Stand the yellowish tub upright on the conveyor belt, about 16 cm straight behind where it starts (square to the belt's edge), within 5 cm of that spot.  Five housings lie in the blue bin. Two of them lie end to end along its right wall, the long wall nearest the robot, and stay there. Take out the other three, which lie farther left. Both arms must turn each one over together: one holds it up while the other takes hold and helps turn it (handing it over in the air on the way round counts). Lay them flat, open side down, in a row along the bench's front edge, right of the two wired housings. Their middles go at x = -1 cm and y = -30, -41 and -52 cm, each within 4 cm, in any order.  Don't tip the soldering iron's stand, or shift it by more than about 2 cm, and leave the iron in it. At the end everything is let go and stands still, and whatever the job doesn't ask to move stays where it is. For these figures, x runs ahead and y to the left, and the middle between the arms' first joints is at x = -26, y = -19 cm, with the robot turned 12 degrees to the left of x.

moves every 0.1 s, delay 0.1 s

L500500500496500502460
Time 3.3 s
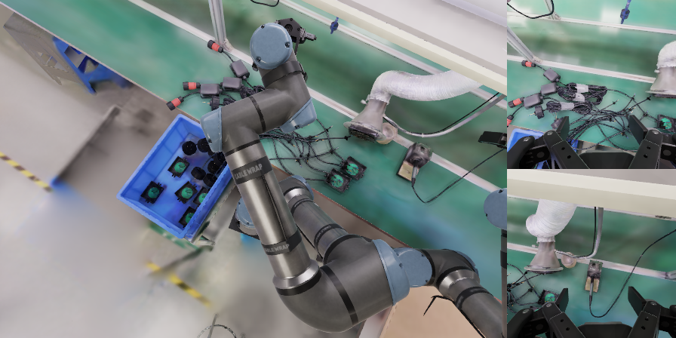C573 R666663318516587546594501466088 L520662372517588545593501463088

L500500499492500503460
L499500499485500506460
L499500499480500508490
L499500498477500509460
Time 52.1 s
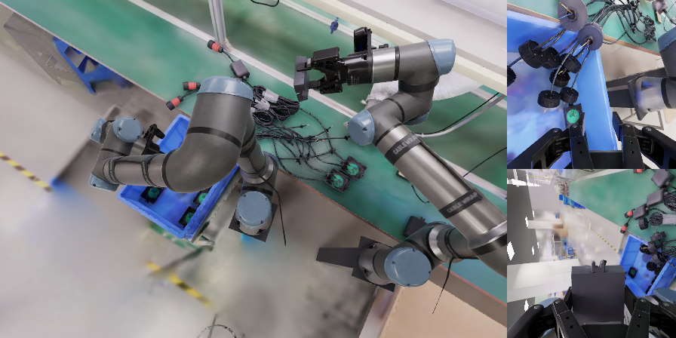C573 R527643357408537511537593495073 L424744326562577485560441446044

L415536451496498525500
L425529453495498522500
L435523457495498519500
L447518462496498516500
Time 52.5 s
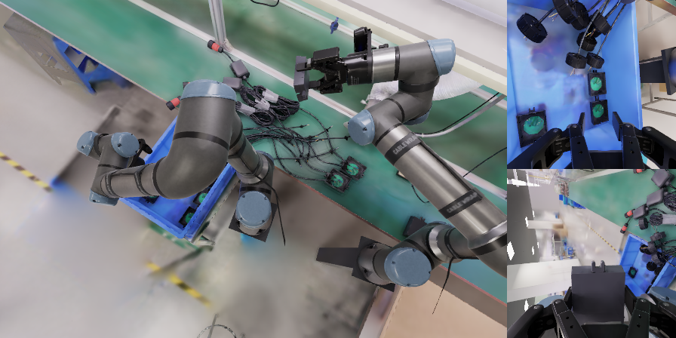C573 R527643357408537511537593495073 L405753315546587483571453448044

L458513469496498513500
L471509477497499509500
L482505485498499506500
L490503491499500503500
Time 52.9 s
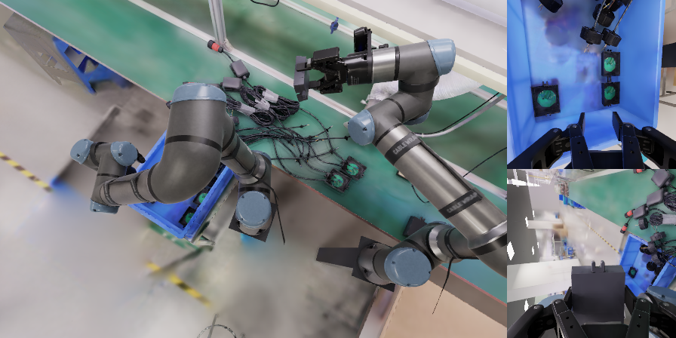C573 R527643357408537511537593495073 L392757306534592480578461451044

L495502495
L498501498
hold
hold
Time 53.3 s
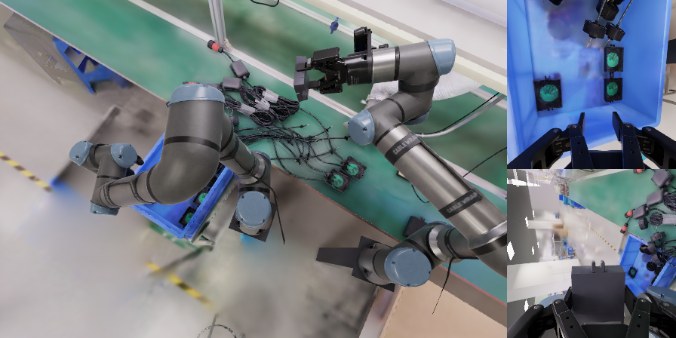C573 R527643357408537511537593495073 L390757305532593480579462451044

hold
R505505500500501498490
R519519498498504494490
R542541495496509488490
R571568488494515481490
R602599477491520473490
R588585478492517477490
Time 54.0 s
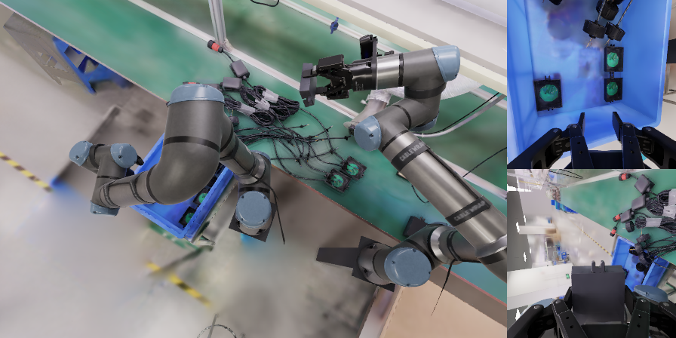C573 R533649356411543514542590491073 L390758305532593480579462451044

R611608463490519471490
R584582469492514478490
R610608450489516471490
R585583459492512478490
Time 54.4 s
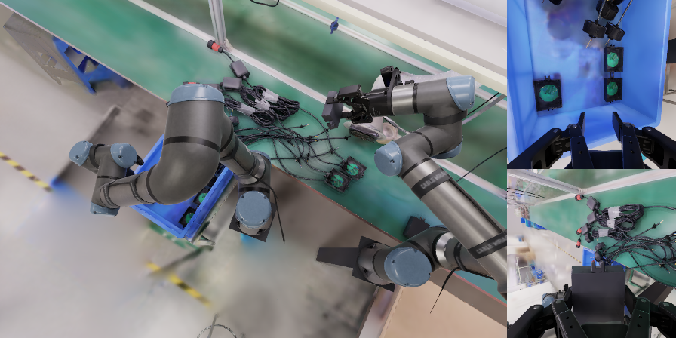C573 R559674350427564524559577476073 L390758305532593480579462451044

R613611436488513471490
R588586447491510477490
R614612422487511470490
R588586437490508477490
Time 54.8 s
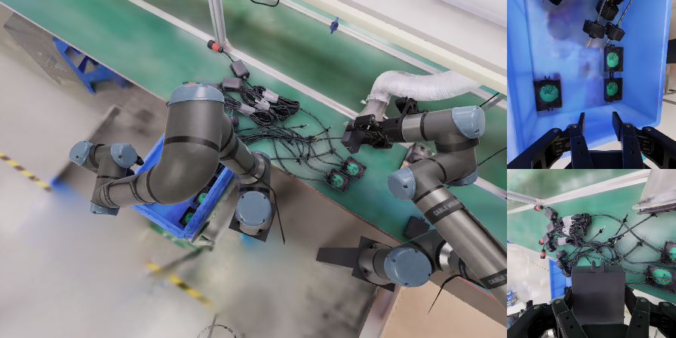C573 R580695339443578525570562464073 L390758305532593480579462451044

R566564451492505483490
R584582431489505477490
R565563445491504482490
R590588418487505475490
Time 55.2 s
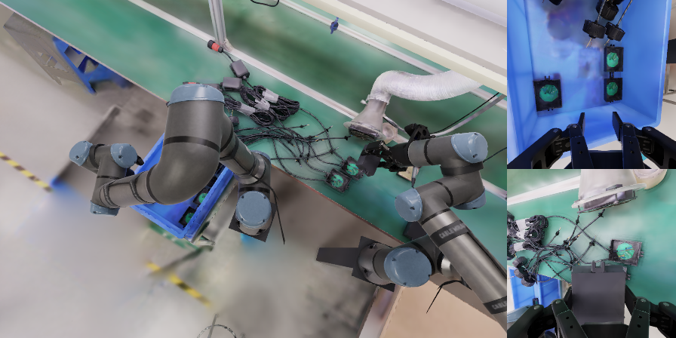C573 R603717323462590521578543455073 L390758305532593480579462451044

R571569434489504481490
R585583415486503477490
R564562434489502483490
R570568423487501480490
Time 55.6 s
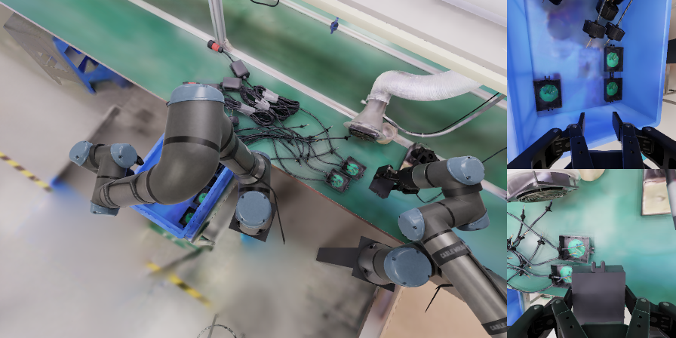C573 R622736306480597513582524448073 L390758305532593480579462451044

R566565424488501481490
R557555434489500484490
R541540452492500488490
R525524470495500493490
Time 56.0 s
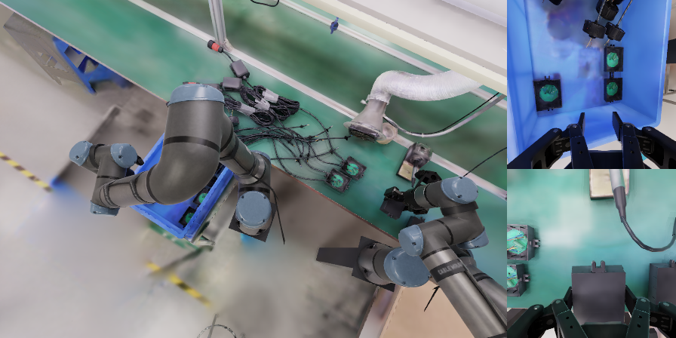C573 R636750290494600504584508446073 L390758305532593480579462451044

R513513484497500496490
R507506492
R503503496
R502501498
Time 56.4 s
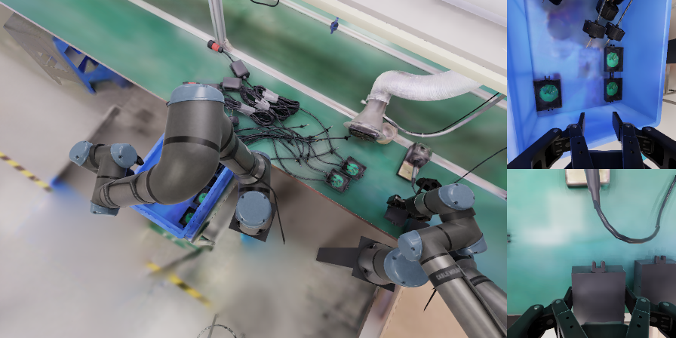C573 R642755284500600500584500446073 L390758305532593480579462451044

hold
hold
hold
hold
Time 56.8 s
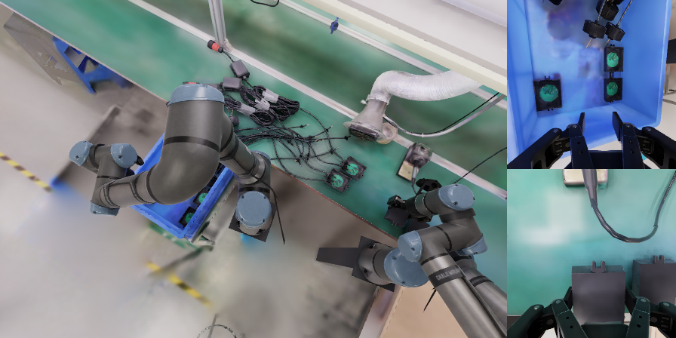C573 R642756283500600499584500446073 L390758305532593480579462451044

hold
R499507501
R498524502
R498540500
R498543498
R498535497
R499523497
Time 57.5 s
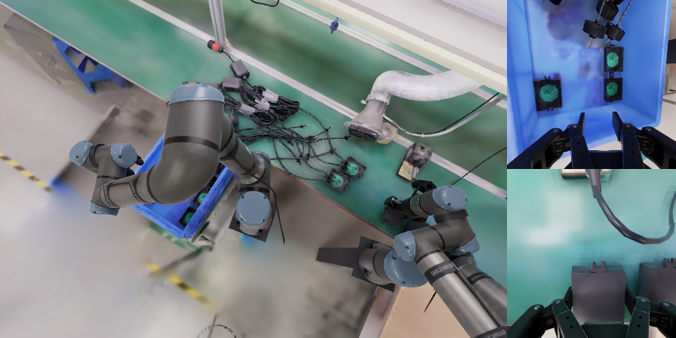C573 R642763283500600500584500446073 L390758305532593480579462451044

R499513498
R499506499
R500503499
hold
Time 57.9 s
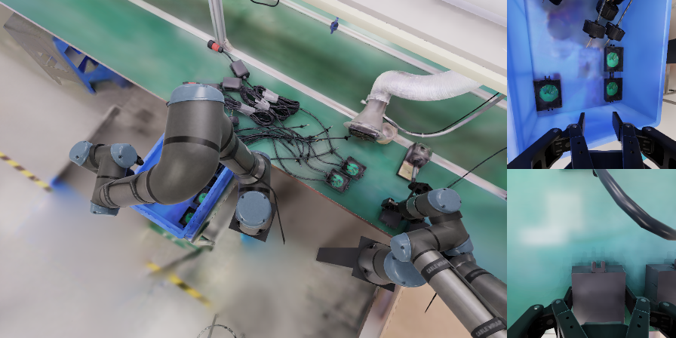C573 R642767283500600500584500446073 L390758305532593480579462451044

R500501500500500500514 L500500500500500500480
R500500500500501500514 L500500500500500500480
R500500500500501500514 L500500500500500500480
R500500500500501500514
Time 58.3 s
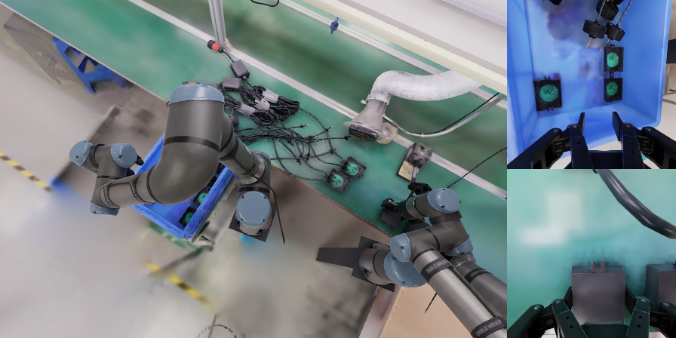C573 R642767283500600500584500446074 L390758305532593480579462451039

R500500500500500500513 L500500500500500500491
hold
hold
hold
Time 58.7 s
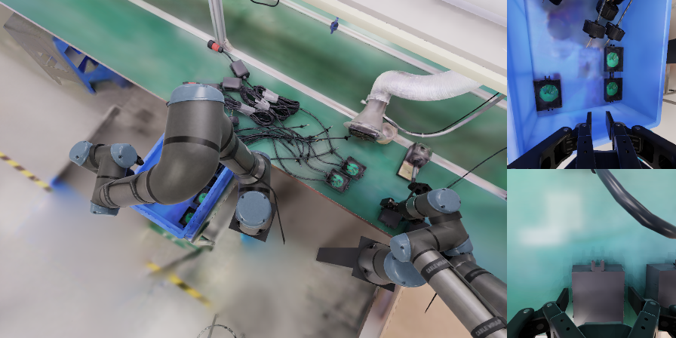C573 R642767283500600500584500446087 L390758305532593480579462451024

L499503500
L496510500501500502500
L491520500501500505500
L486532500502500508500
L482542499502501511500
L479550499502501514500
